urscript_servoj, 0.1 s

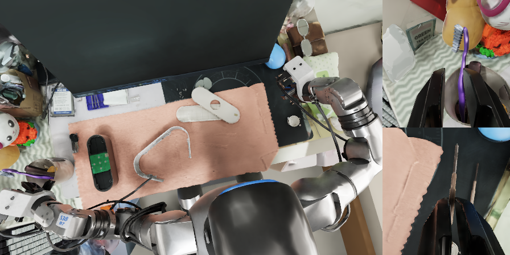R joints -35 -70 12 -6 64 79 12, 265 -255 81, 29 14 -95, 38 -93 -2, 6. L joints -10 45 70 -17 -10 78 -7, 153 515 167, 49 75 -45, 80 -59 -10, 17. Camera 162 64 743, 8 -2 -100, -22 -98 0
servoj([-0.6023, -1.2216, 0.2051, -0.0997, 1.1203, 1.3846, 0.2095]) # right
rq_move(237) # right
servoj([-0.1664, 0.7771, 1.2238, -0.2929, -0.1786, 1.3641, -0.1209]) # left
rq_move(203) # left

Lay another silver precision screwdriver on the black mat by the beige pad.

servoj([-0.6021, -1.2318, 0.2181, -0.0939, 1.1164, 1.3870, 0.2136]) # right
rq_move(255) # right
rq_move(201) # left
